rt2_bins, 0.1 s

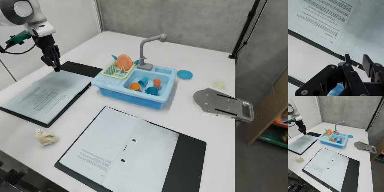R 636 262 159, -1 -6 -100, 88 48 -4, 27. Camera 223 -369 559, 67 29 -69, 39 -92 0

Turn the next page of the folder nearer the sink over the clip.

0 122 119 125 126 130 137 173
